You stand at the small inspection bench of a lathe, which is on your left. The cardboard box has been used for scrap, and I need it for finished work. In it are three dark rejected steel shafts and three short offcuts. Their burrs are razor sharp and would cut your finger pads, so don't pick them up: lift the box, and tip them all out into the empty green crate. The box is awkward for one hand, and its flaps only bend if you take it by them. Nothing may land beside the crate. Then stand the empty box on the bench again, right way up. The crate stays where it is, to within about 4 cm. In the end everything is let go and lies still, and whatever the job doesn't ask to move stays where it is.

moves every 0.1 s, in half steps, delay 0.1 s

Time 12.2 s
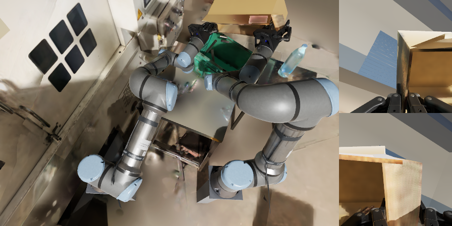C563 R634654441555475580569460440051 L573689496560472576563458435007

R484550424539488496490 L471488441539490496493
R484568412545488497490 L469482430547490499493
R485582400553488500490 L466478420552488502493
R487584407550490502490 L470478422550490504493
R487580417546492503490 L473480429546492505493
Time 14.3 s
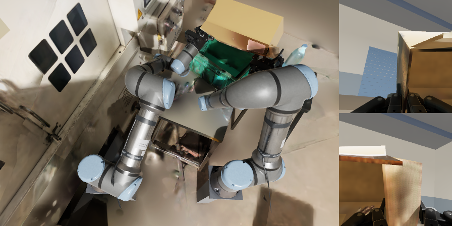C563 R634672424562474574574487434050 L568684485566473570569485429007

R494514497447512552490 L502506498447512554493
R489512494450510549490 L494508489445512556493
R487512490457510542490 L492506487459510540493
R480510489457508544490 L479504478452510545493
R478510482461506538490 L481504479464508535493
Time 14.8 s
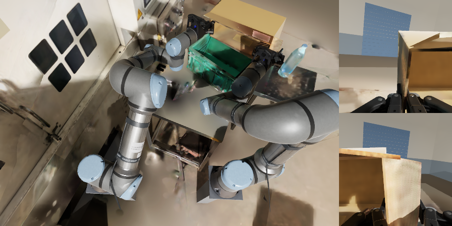C563 R633674424568510573574489433050 L568684485572512568569485430006

R471510479457506544490 L470502471457508542493
R471508477461504538490 L476502474466506533493
R458510469456504546490 L458500461457506542493
R461508467461504538490 L465500464466504533493
R444510455452504547490 L449498451457504542493
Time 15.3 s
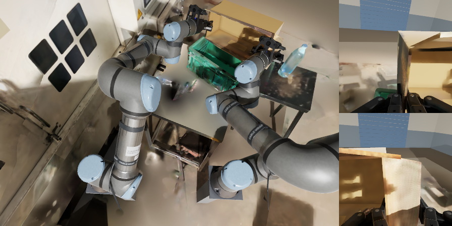C563 R629675422565538566574490433050 L563685482569540561570485431006

R423514437445504556490 L424498433449504551493
R401518421437504565490 L398498413440504561493
R376526399430504572490 L370498390432504568493
R357536382427502575490 L347502368428504572494
R341552369425500575490 L327516353428502574494
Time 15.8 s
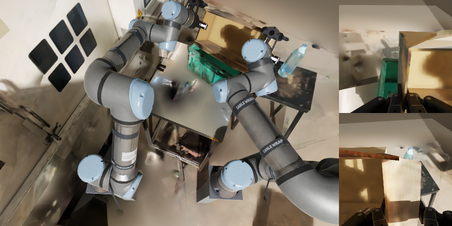C563 R616678412548573548576493435049 L549686472552573543574486434006

R329566363425498575490 L314530343428500574494
R327590365428498572490 L310556342430498570494
R327608367430496568490 L308578344432496568494
R339638379433496562490 L320610356439498565494
R350660389436494557490 L333636366443498564494
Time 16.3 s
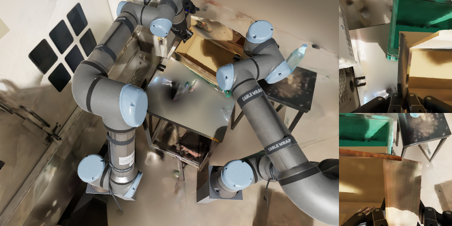C563 R591691393515597516578498437049 L522694450520597512579492439006

R377690409443494550490 L362670389450500557494
R400710425451496543490 L389694407456502550494
R429714448460496534490 L422706433463502539494
R451712464470498526490 L447710451471502530494
R471688477479498519490 L467690466478502521494
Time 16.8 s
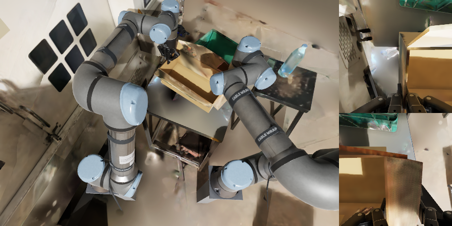C563 R575720382493599490580500440050 L504720437494599489580499440005

R482668485486500512490 L481672477486500514495
R489632490491500509490 L490638484491500509495
R495604493495500505490 L494612489493500505495
R497570495 L497576491
R496542497 L497548491
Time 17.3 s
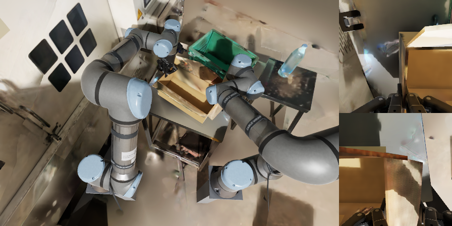C563 R573742380488598484580500440050 L502741435488598484580500440005

R498522498 L497528493
R498512500 L497516493
R498506500 L499512494
L499508494
L499508494
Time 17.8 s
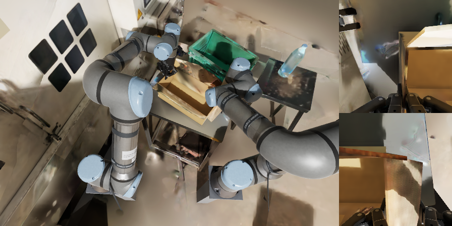C563 R574745380487598484580500440050 L502744434488598484580500440005

L499506494
L499506494
R496498499500500500520 L497504493498500502516
R496496499500500500520 L497502493498500502516
R496482497500500500537 L497488493498500502538
R496468497500500500537 L499474494498500502538
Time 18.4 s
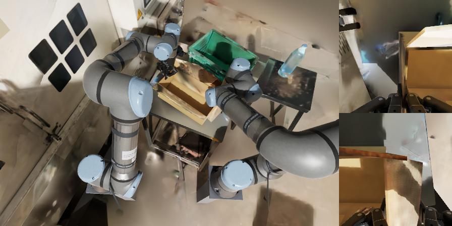C563 R573745380487598484580500440050 L502744434488598483580500440016

R498430498500500500537 L498436498500500500540
R498396500500500500523 L498400498500500500540
R498362500500500500509 L498366498500500500540
R498340500 L496342497500500500540
R498344498 L496346497500500500532
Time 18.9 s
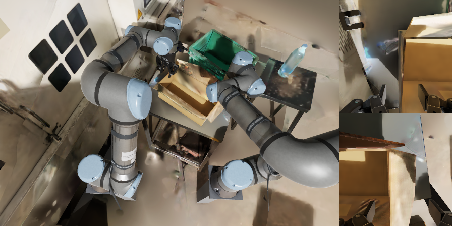C563 R573731380488598484580500440087 L502732434488598483580499440061

R498356498 L497358495500500500525
R498396498 L497398495500500502512
R498432498 L497434495500500502505
R498462498 L497464495
R498480498 L496482497
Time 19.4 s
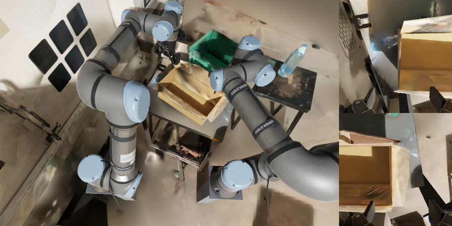C563 R573715380488598484580500440087 L502715434488598483580500440087

R498492498 L496492497
L496496497
R498504500 L496498497
R498506500
R500506500
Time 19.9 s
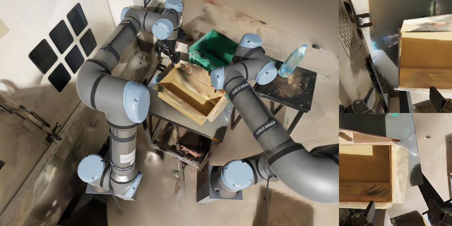C563 R573713380488598484580500440087 L502714434487598483580500440087

R500508500
R500506500
R500504500
hold
hold
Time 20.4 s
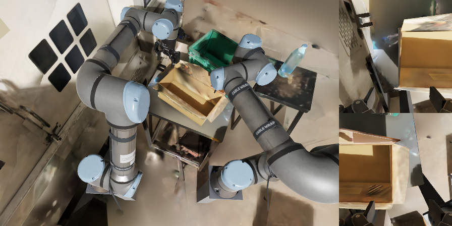C563 R573714380487598484580500440087 L502714434487598483580500440087

hold
hold
hold
hold
hold
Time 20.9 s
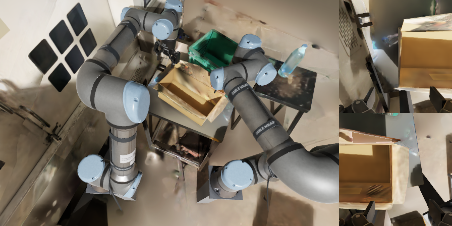C563 R573714380488598483580500440087 L502714434487598483580500440087

hold
hold
hold
hold
hold
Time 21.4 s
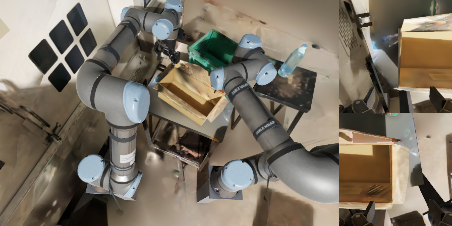C563 R573714380488598484580500440087 L502714434487598483580500440087

hold
hold
hold
hold
hold
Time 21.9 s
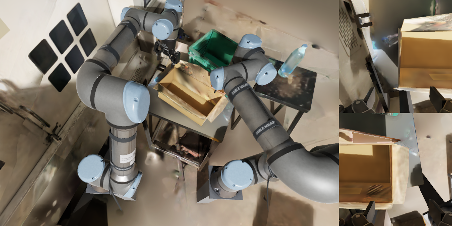C563 R573714380488598484580500440087 L502714434487598483580500440087

done
